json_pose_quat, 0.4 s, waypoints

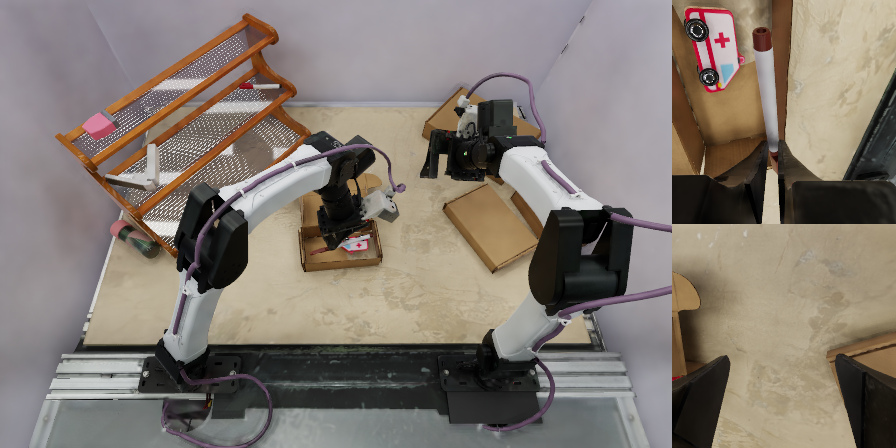R 427 -239 129, 57 29 -77, 11 -96 -28, 87. L 260 10 97, -24 -24 -94, -96 -12 27, 8. Camera -114 13 861, 48 -1 -88, 0 -100 1
{"right": {"position": [0.427, -0.239, 0.129], "rotation": [0.150, -0.941, -0.010, -0.304], "gripper": 0.087}, "left": {"position": [0.260, 0.010, 0.097], "rotation": [0.169, 0.747, -0.643, -0.012], "gripper": 0.008}}

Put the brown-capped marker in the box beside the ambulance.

{"right": {"rotation": [0.150, -0.940, -0.011, -0.305]}, "left": {"position": [0.261, 0.001, 0.098], "rotation": [0.173, 0.733, -0.658, 0.007], "gripper": 0.000}}
